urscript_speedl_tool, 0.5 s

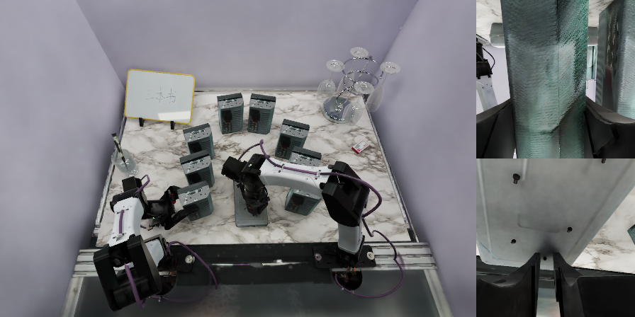R 67 885 300, 2 100 -1, 94 -2 33, 17. L -150 836 312, 73 62 28, -36 0 93, 59. Camera 940, 1 87 50, 100 -1 0

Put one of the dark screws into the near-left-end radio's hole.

speedl(in_tool([0.001, -0.003, 0.002, 0.01, 0.00, 0.00]), a=5) # right
rq_move(238) # right
speedl(in_tool([-0.002, 0.002, -0.001, -0.01, 0.00, 0.02]), a=5) # left
rq_move(119) # left
